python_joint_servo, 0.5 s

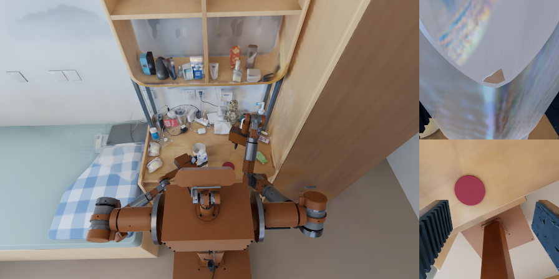R joints 141 -109 -80 -85 -27 133 17, 468 -200 230, 0 0 -100, -47 -88 0, 60. L joints -88 -75 143 -106 -2 20 -6, 457 35 137, 57 -77 -29, -80 -60 0, 58. Camera -191 -14 1339, 55 0 -83, -3 -100 -2
right.servo_j([2.456, -1.903, -1.404, -1.486, -0.469, 2.316, 0.304])
right.gripper.move(0.060)
left.servo_j([-1.543, -1.304, 2.504, -1.847, -0.032, 0.341, -0.112])
left.gripper.move(0.058)

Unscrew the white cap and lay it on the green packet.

right.servo_j([2.510, -1.811, -1.350, -1.622, -0.532, 2.468, 0.334])
right.gripper.move(0.056)
left.servo_j([-1.711, -1.567, 2.660, -1.558, -0.067, 0.341, -0.064])
left.gripper.move(0.046)
